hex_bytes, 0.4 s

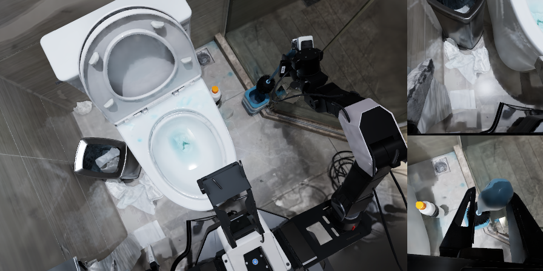R 282 760 399, -6 60 80, 100 0 7, 28. L -209 783 -219, -34 57 75, 91 1 41, 101. Camera 1352, 0 98 18, 100 0 0

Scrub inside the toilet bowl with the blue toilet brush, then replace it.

5E57F99A6800800800FFF800800800800800800000
